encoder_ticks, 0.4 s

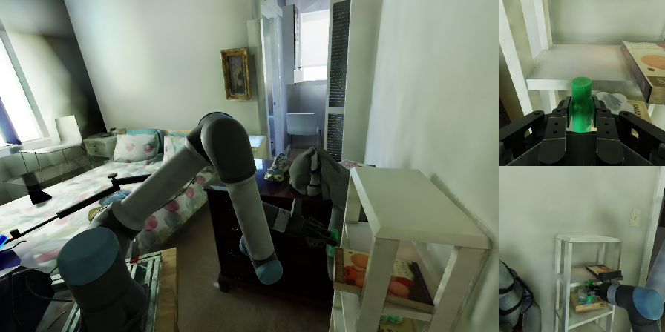R joints -179 -33 114 -238 -119 12, 656 25 32, 81 -47 -34, -50 -86 0, 24. Camera 272 -501 562, 22 90 -37, 96 -27 -9
10,1671,3345,-655,694,2181,24

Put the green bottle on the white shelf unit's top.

27,1398,3382,-417,678,2190,0
